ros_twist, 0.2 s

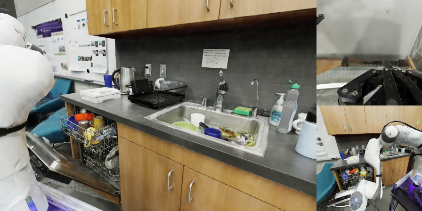R 528 -213 -267, -12 -31 -94, 96 -28 -3, 0. Camera -411 143 306, 32 -90 -28, -94 -34 3

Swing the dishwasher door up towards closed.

twist: {linear: {x: 0.001, y: -0.001, z: -0.040}, angular: {x: 0.00, y: 0.00, z: 0.00}}
gripper: {position: 0.000}
